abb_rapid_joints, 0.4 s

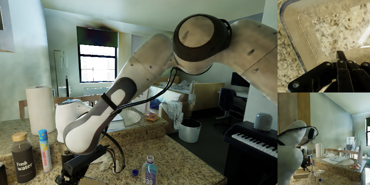R joints 22 49 22 -95 -25 139 31, 494 452 68, -3 0 -100, -45 89 1, 0. Camera -4 465 539, 85 -49 -19, -49 -87 3
MoveAbsJ [22.3,49.4,22.3,-94.7,-24.6,139.2,31.0], vmax, fine, tool0;
g_MoveTo 0.2;

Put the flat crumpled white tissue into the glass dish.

MoveAbsJ [24.0,50.7,20.7,-94.5,-26.0,141.5,33.3], vmax, fine, tool0;
g_MoveTo 0.3;
